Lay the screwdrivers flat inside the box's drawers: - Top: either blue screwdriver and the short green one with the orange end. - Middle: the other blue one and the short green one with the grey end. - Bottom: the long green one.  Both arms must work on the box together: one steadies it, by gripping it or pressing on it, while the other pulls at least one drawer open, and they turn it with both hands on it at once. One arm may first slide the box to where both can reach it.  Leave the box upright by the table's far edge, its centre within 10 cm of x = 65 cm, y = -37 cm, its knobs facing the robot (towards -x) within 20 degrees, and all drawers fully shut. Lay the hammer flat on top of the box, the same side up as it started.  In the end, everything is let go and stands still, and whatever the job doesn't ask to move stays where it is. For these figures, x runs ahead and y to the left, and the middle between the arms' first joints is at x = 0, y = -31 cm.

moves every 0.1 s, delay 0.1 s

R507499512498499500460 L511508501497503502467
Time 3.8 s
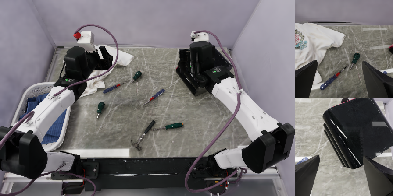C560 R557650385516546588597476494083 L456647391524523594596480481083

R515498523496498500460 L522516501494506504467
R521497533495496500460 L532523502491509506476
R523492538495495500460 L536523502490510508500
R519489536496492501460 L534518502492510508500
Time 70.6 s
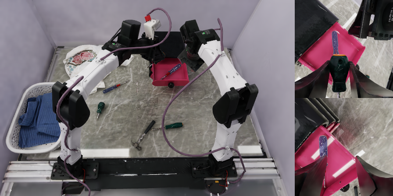C560 R556664392529585545572511432055 L523647392583540538553463424035

R526491483510487495500 L541523496495506503490
R522499483510487493500 L540525495496506503490
R519502483510486492500 L541526495496505503490
R515504483511486491500 L540529494496505503490
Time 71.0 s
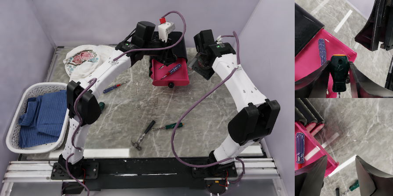C560 R566665381530581550579509439055 L536649389586540532547463420035

R513505483512487490500 L540531493495505503490
R509506486512488490500 L527528495495503503490
R507504491512490490500 L514524499495501503490
R505502497512492491500 L503520501495499503490
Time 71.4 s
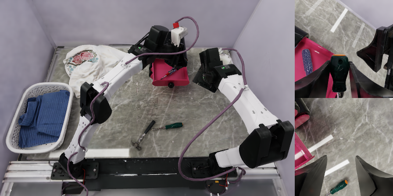C560 R571672369530576558587503450055 L549653385588540526541463417035

R501497504510495493500 L500516504496499503490
R498496504509495494500 L500516505496499503490
R497495505509496495500 L500516505497499503490
R498499501508496495500 L500516505497499502490
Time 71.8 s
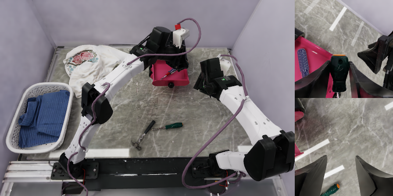C560 R573675366531572562589500455055 L549653385588541525541462417035

R498497501507496495500 L499515503497499502490
R497496503507497496500 L498510502
R497495504507497496500 L498507502
R497497503506497496500 L499506501
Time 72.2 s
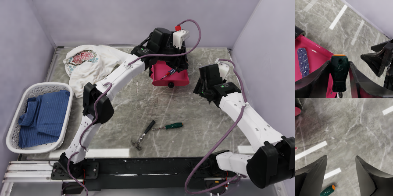C560 R573676364532569564590498457055 L549655386587542525542461418035

R497497503506497496500 L499505500
R497494505506498497500 L500504500
R497493507505499498500 L501502500
R497491508505499499500
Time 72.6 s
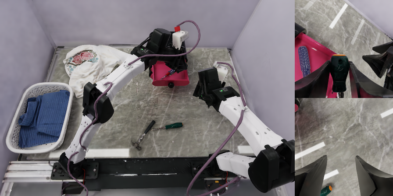C560 R573678363533568566591496459055 L549657386587543525543461419035

R497492508505499499500
R497492508505499500500 L501497499
R497492508505499500500 L500497499
R497493506504499500500 L500497499
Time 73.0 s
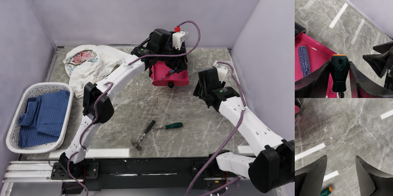C560 R573677364533566567591497459055 L549658386586544525543461419035

R498495504 L500497499
R498496502 L500497500
R500498501 L500497500
R500499501 L500497500
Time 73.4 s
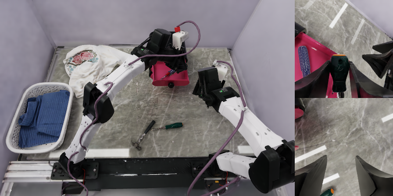C560 R572676365532565569591498460055 L549658386586544525543461419035

L500497500
L500497500
L499508504500502500490
L498519508500503501490
L498527508499503502490
L499535507498503503490
L501538503497504504490
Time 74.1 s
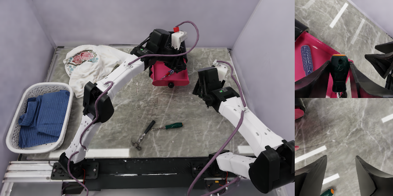C560 R572676365532564569591498460055 L547662388586545525544460420035

L503536500497504504490
L504528499499504502490
L503523497500504501490
L504518496501503500490
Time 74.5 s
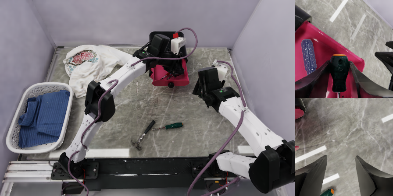C560 R572676365532564569591498460055 L547670389584549523546458421035

L504512496502503499490
L505502497503503498490
L505494497504503497490
L503495495502503499514
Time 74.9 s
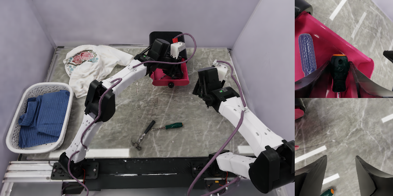C560 R572676365532564569591498460055 L548676389584550522546458421035

L503495495502503499511
L502495494502503500511
L500497494
L500497495
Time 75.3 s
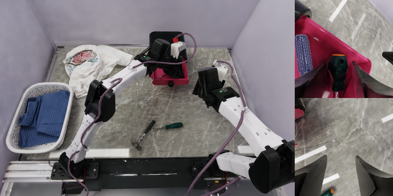C560 R572676365532564569591498460055 L548675389585548522544459420045

L499497496
L497483498502501499500
L496469501503501497500
R486499498499498500500 L495455501505501494500
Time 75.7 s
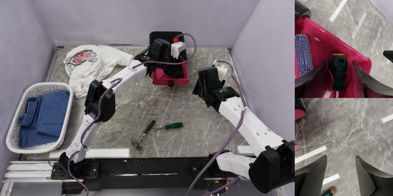C560 R572676365532564570591498460055 L548675389584549521544460420045

R472498496498496501500 L498441501509501490500
R460497494498493501500 L487440502510500491500
R457498491497494501500 L475443503511500493500
R461500489497495500500 L463458505509499497500
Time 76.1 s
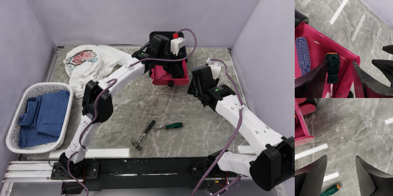C560 R563674365526565571594498467055 L546666387586546523542461418045

R462500489497495500500 L457473507507499500500
R463501489497494500500 L456486506505499502500
R463501489497494499500 L456494502504500504500
R462503494497492499500 L456498497503500505500
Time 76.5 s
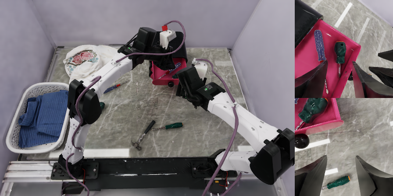C560 R549673362518567572597499477055 L533657388585545527544467417045

R462505498497490499500 L456497495503500506500
R476506499497493499500 L456496494503501505500
R487505498498496500500 L456497494503501505500
R494502497 L455502493502501506500
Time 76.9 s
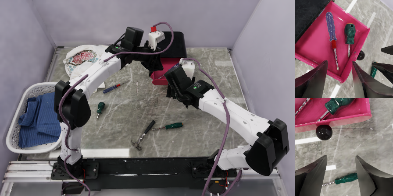C560 R539674362512569572599497486055 L517658387581551529548472417045

R495501497 L455505492501501506500
R495501497 L457508492500501506500
R495501497 L457510491500501506500
R496501498 L458512492500502506500
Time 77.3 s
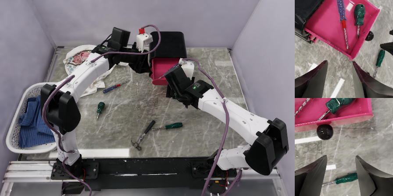C560 R539674362512569572599497486055 L505659385577555531550476417045

R497500498 L458513492500502507500
L459515494499502507500
L459517494499502507500
L460521495498503507500
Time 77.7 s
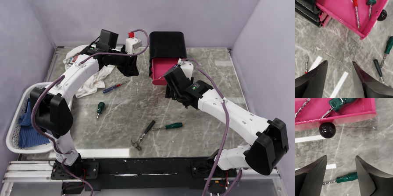C560 R538674361511569571599498487055 L492663383573561531552480417045

L461523497498503506500
L463525500498503506500
L464527502497503505500
L467529504497504505500
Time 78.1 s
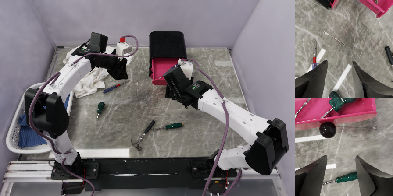C560 R538674361511569571599498488055 L479670383568567530553483417045

L469532506496504504500
L471539508495504504500
L472547509493504504500
L475549508492503504500
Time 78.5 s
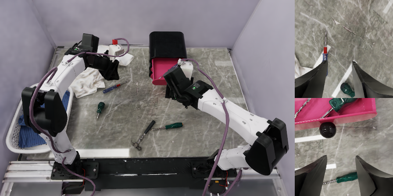C560 R538674361511569571599498488055 L468675386564570530553488416045

L479545507492503503500
L483537505493503501500
L489528503494503500500
L491524503495502499500
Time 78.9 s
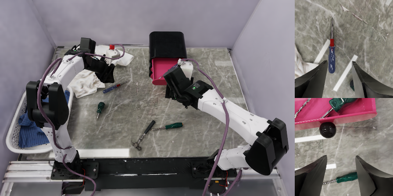C560 R538674361511569571599498488055 L461686388561574526552487415045

L494521503495502499500
L494521503495501498500
L494521503495501498500
L494520503495501498500
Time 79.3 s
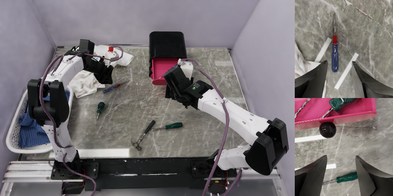C560 R538674361511569571599498488055 L459689389561576525551487415045

L495518503495501498500
L496519503495501498500
L496518503495500498500
L497514503495500498500
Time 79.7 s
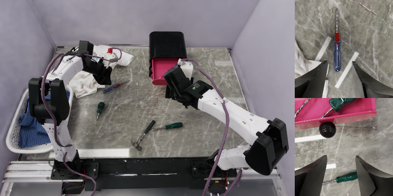C560 R538674361511569571599497488055 L457693390560576524550487414045

L499511502496500497500
L500510502496500497500
L500509502496500497500
L500509502496500497500
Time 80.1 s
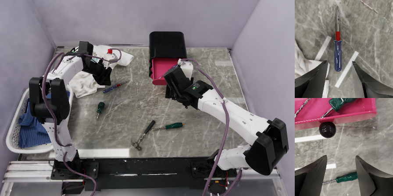C560 R538674361511569571599497488055 L457693390560577523550487414045

L500509502496500497500
L500508501496499498500
L501503501
L502498501
